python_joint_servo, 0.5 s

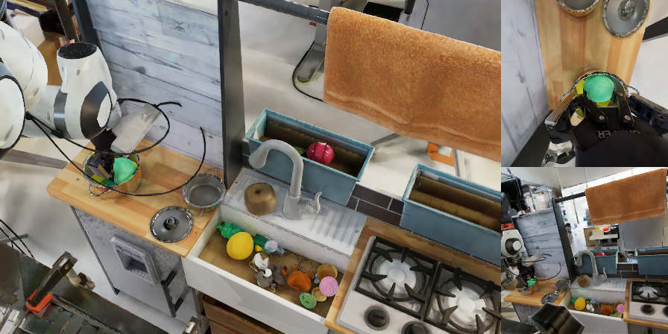R joints 24 60 0 -87 -1 147 -72, 622 276 54, 0 0 -100, -99 -10 0, 55. Camera 150 -336 921, 56 31 -77, 48 -88 0
arm.servo_j([0.413, 1.055, 0.005, -1.510, -0.012, 2.570, -1.251])
arm.gripper.move(0.055)

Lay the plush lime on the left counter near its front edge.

arm.servo_j([0.413, 0.932, 0.004, -1.588, -0.012, 2.523, -1.251])
arm.gripper.move(0.015)
